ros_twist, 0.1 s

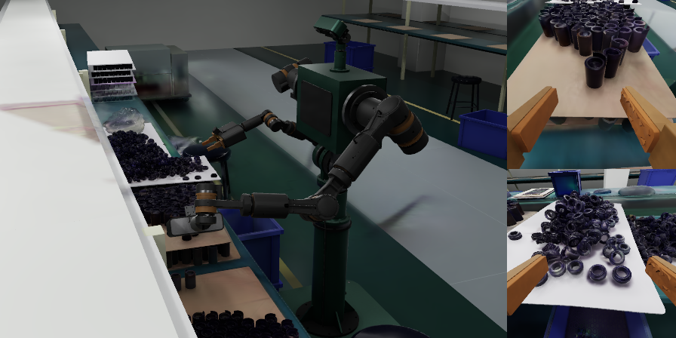R 352 -424 86, 93 1 -36, 0 -100 -3, 72. L 605 263 73, -5 -88 -48, -100 6 0, 45. Camera 949 1737 802, -32 -88 -34, -94 35 0

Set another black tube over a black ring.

right_twist: {linear: {x: 0.000, y: 0.000, z: 0.000}, angular: {x: 0.00, y: 0.00, z: 0.00}}
right_gripper: {position: 0.072}
left_twist: {linear: {x: -0.006, y: -0.041, z: -0.013}, angular: {x: -0.05, y: 0.02, z: -0.38}}
left_gripper: {position: 0.046}
